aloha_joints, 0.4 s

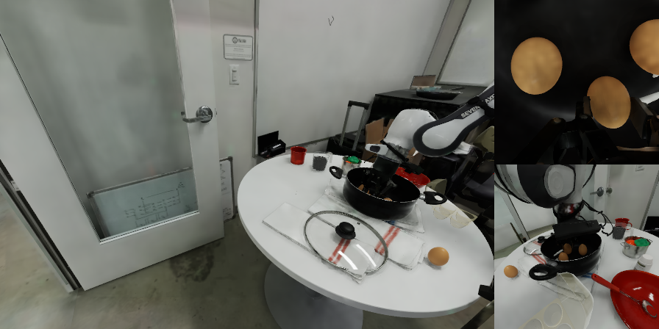R joints -52 59 39 -114 -38 155 -59, 564 -33 53, 3 30 -95, -92 38 9, 39. Camera 338 711 516, 72 -52 -46, -58 -81 1
[-0.913, 1.038, 0.674, -1.990, -0.671, 2.699, -1.028, 0.46]

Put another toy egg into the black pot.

[-0.902, 1.048, 0.668, -1.974, -0.680, 2.704, -1.021, 0.00]
